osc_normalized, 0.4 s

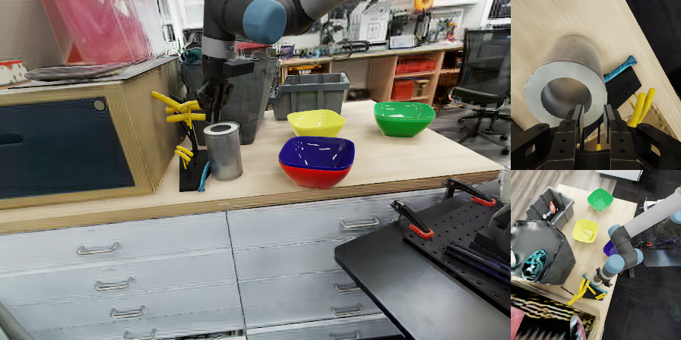R 572 407 203, 19 18 -96, -56 83 4, 21. Camera -99 562 397, 81 -32 -48, -40 -91 -8

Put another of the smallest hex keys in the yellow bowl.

[0.021, 0.373, -0.200, 0.228, -0.022, -0.243, 0.51]
